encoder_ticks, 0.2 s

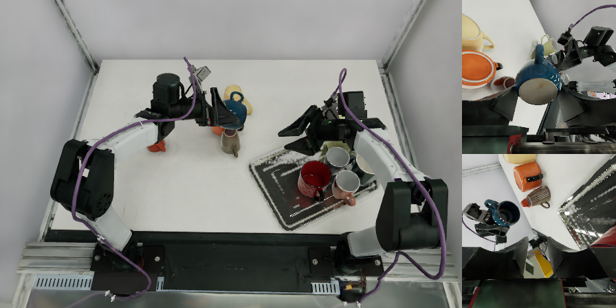R joints 4 82 56 -28 -44 54, 305 -141 169, 37 73 -58, -37 -45 -81, 46. L joints -21 96 62 13 46 -35, 360 25 188, 33 -89 -30, -52 -44 73, 85. Camera -182 -6 940, 49 3 -87, 2 -100 -2
2098,2976,2686,1724,1542,2660,46,1814,3136,2748,2194,2569,1651,85

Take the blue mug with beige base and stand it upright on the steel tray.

2085,3019,2646,1903,1379,2625,46,1781,3139,2634,2553,2587,1417,44
